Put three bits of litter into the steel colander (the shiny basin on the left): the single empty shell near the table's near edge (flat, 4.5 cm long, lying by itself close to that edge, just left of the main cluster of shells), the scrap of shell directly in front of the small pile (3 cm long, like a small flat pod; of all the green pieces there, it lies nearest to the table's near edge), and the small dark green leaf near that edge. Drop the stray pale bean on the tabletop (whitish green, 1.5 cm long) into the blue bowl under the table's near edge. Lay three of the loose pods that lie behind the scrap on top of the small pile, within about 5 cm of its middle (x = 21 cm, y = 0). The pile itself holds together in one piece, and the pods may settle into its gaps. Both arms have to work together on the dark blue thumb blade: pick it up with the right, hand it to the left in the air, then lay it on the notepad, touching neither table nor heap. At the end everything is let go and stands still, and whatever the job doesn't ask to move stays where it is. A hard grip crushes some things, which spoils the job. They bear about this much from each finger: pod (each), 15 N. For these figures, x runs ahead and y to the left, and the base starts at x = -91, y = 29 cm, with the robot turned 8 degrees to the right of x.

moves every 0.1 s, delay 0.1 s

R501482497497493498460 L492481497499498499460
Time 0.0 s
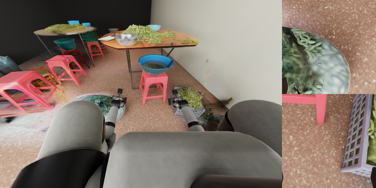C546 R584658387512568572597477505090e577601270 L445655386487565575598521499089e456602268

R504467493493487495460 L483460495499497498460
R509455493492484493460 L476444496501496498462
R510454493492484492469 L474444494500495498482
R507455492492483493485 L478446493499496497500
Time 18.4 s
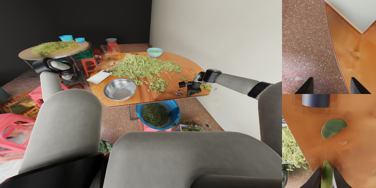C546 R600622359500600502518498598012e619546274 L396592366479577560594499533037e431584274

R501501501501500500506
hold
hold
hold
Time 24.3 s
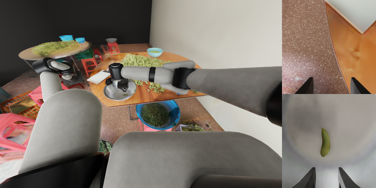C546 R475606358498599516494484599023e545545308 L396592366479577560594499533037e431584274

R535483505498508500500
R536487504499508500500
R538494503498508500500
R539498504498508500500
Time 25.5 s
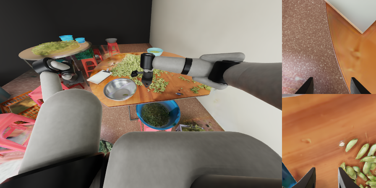C546 R516601363501599512522488597023e576539307 L396592366479577560594500533037e431584274

R539505499498508500500
R538504499498508501500
R538504499498508501500
R539505499498508500500e522495489
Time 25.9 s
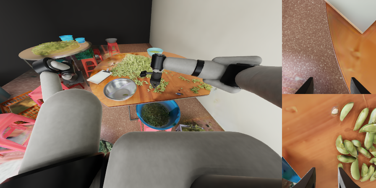C546 R531603363501600510531490595023e586540303 L396592366479577560594499533037e431584274

R538504498498507500500e521494488
R538502500499507501500
R537501500499507501500
R536505498498507501500
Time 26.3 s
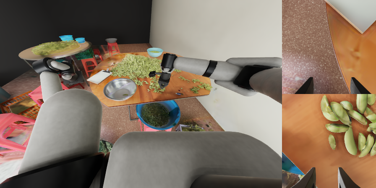C546 R546604363502600508541492591023e594539299 L396592366479577560594500533037e431584274

R536506497498506501500
R536504498499506501500
R537503499499507501500e515491487
R536504499499507501500e513490488
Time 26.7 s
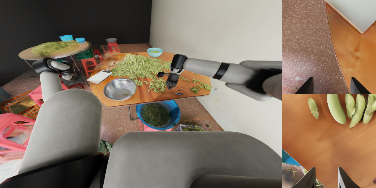C546 R560607362501600505549495587023e601539294 L396592366479577560594500533037e431584274

R539503500499507500500
R540502500499507499500
R523501500499505500500
R519500500499504501500
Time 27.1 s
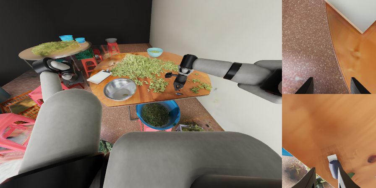C546 R574609362503600505556495583023e606537290 L396592366479577560594500533037e431584274

R519502498498504502500
R521503498498504502500
R517501498499504501500
R511500498
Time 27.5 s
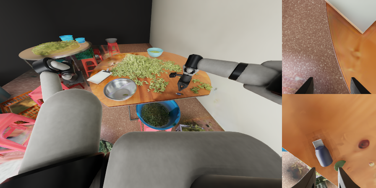C546 R581609362502600503560496580023e608537288 L396592366479577560594500533037e431584274

R510500499499502501500
R511500499
R510500499499503501500
R508500500
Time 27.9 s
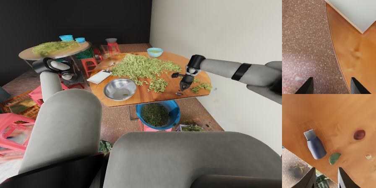C546 R585610362502600503562497579023e609536287 L396592366479577560594500533037e431584274

R508500499e500493499
R508500499499502501500e500492498
R509500499
R505496502
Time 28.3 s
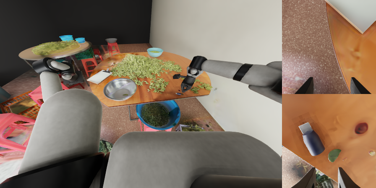C546 R587612361501600500564500577023e609536286 L396592366479577560594500533037e431584274

R502496501
R501497501
R501497501
R501497501
R501497501
R501498501
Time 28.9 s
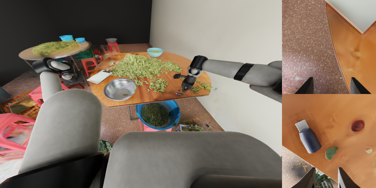C546 R588612361501600500564499577023e609536286 L396592366479577560594500533037e431584274

R501498501
R500498501
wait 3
R503512500500506500500
R507526500500511500500
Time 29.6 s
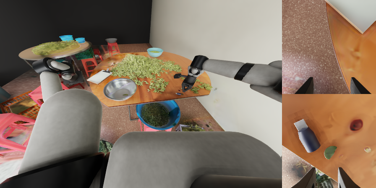C546 R589611362500600502565498576023e609536286 L396592366479577560594500533037e431584274

R507531496499509499500
R499533491497503500500
R496519495
R498511498
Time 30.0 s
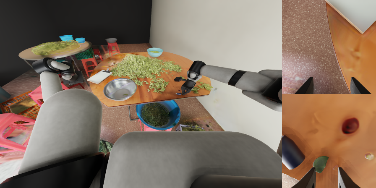C546 R592621362501600502572497570023e609543287 L396592366479577560594500533037e431584274

R499506499499500500495
R498504498499500501495
R498503498499499501492
R499503498499499500492
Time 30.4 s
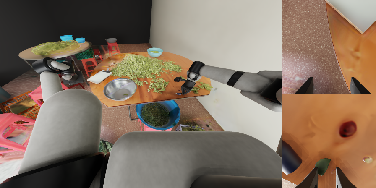C546 R591621363501600503572497570017e609543287 L396592366479577560594500533037e431584274

R498503498499500500493
R499502498499500500495
R499502498499500500495
R500502498499500500495
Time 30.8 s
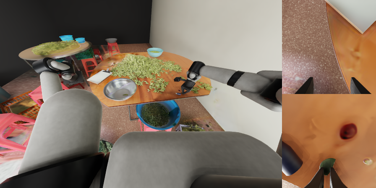C546 R591621363501600503571497570004e609543287 L396592366479577560594500533037e431584274

R500502498
R500502498
R500501498
R500501498
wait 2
R500492498
R500483499
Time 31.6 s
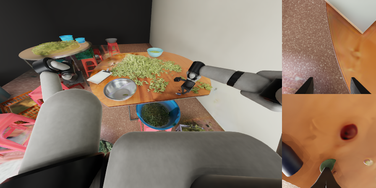C546 R591621363501600503571497570000e609543287 L396592366479577560594500533037e431584274

R499472499
R500463504
R500468507e499476498
R500479507e498484500
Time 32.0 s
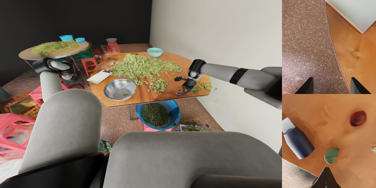C546 R591616360501600499571500570000e609540287 L396592366479577560594500533037e431584274

R501489506
R500493505
R499493505
R500493505
R500493505
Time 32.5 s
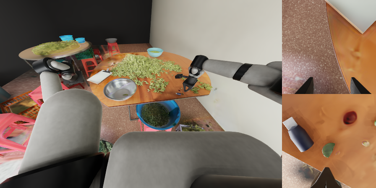C546 R591613361501600501571499570000e608536287 L396592366479577560594500533037e431584274

R500495503
R500497501
R500498501
hold
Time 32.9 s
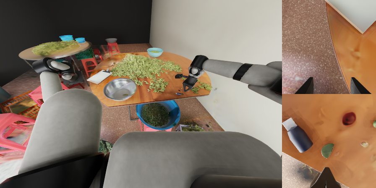C546 R591613361501600501571499570000e608536287 L396592366479577560594500533037e431584274

R499498500
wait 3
R500499500500500500522
R500499500500500500522
R500499500500500500516
hold
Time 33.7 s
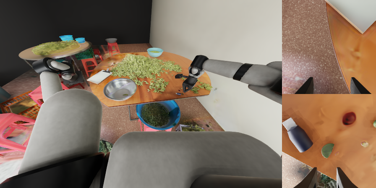C546 R591613361501600501571499570020e608536287 L396592366479577560594500533037e431584274

hold
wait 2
R500506501
R499512502
R499513504
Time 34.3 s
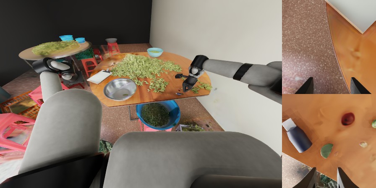C546 R591613362501600502571498570021e608537287 L396592366479577560594500533037e431584274

R498514501
R497510502
R498507503
R499508502
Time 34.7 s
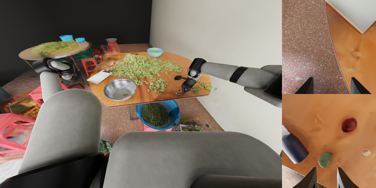C546 R591618362501600501572499570021e608539288 L396592366479577560594500533037e431584274

R500507501
R499506501
R499505502e497498503
R499504502500499500495e497497503
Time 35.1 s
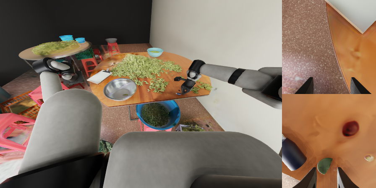C546 R591620363501600502572498570021e608541288 L396592366479577560594500533037e431584274

R499502500500499500495
R498501500500499500492
R499501499500500500493
R499500500500500500494
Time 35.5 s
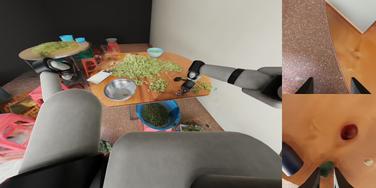C546 R591621363501600502572498570012e607541288 L396592366479577560594500533037e431584274

R499500500500500499495
R499499500500500499495
hold
hold
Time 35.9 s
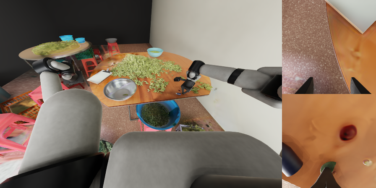C546 R591621363501600502571498570000e607541288 L396592366479577560594500533037e431584274

hold
hold
hold
hold
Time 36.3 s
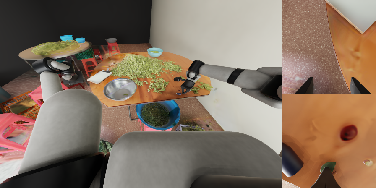C546 R591621363501600502572498570000e607541288 L396592366479577560594500533037e431584274

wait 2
R500495500
R500491500
R500493500500500501524
R500494501500500501524
R499496501500499501516
R499496501
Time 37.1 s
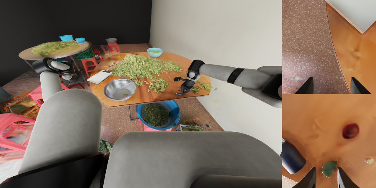C546 R590620363501600501572498570022e607540288 L396592366479577560594500533037e431584274

R500497501
R500498501
R500498501
R501498501
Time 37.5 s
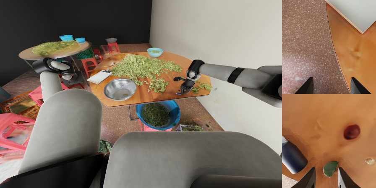C546 R590620363501600501571499570023e607540288 L396592366479577560594500533037e431584274

R500498501
R500498501
hold
R501501500
R501504501
R502506501
R501507501
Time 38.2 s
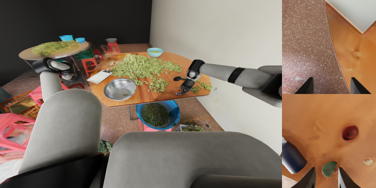C546 R590620363500600502571498571023e607540288 L396592366479577560594500533037e431584274

R501508500
R501507499
R499503501
hold
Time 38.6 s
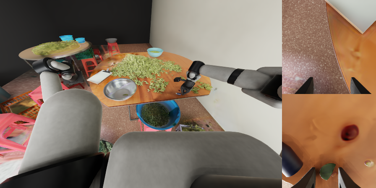C546 R591622363501600501571498571023e607540288 L396592366479577560594500533037e431584274

hold
hold
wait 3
R500501500500500500495
R500501500500500500495
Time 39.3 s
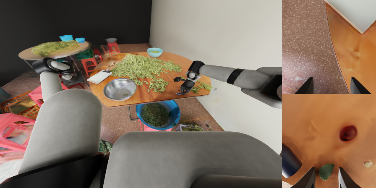C546 R591622363501600502571498570023e607541289 L396592366479577560594500533037e431584274

R500501500500500500492
R500501500500500499492
R500500499500500499492
R500500498499500500494
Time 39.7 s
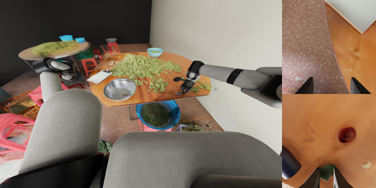C546 R591622364501600502571498571014e607541289 L396592366479577560594500533037e431584274

R501499498499501500495
R501499498500501500495
R501499498500501500506
R501500498
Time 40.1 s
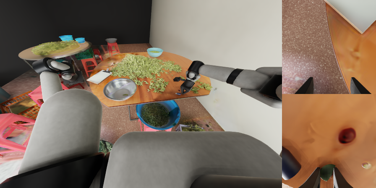C546 R591622364501600502571497570013e607541289 L396592366479577560594500533037e431584274

R502500498
R502500497
R501500497
R501500498
hold
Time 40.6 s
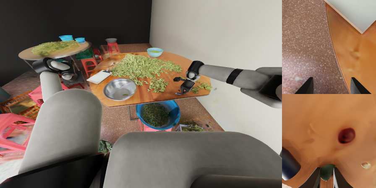C546 R591622364501600503571497570013e607541289 L396592366479577560594500533037e431584274

hold
R499482499500496500500
R498465499500492500500
R487461501502491500500
R479462508505491499500
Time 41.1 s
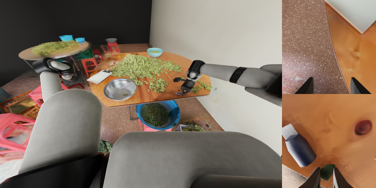C546 R589618361501600500567500574013e607537288 L396592366479577560594500533037e431584274

R468476505503491499500
R464487502501492499500
R460491501501491500500
R461491501502491500500
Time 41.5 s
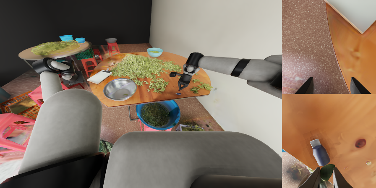C546 R578609363501600504559496581013e605533289 L396592366479577560594500533037e431584274

R463490502502492499500
R463488503503492499500
R461488503503491499500
R462489502502491499500
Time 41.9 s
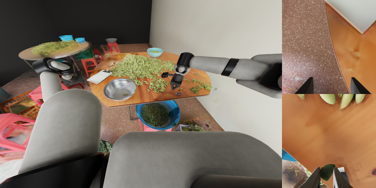C546 R564608362501600505550495586013e601533292 L396592366479577560594500533037e431584274

R463489502502491499500
R462489502502491499500
R461489502502492499500
R460489501502492500500e478489511
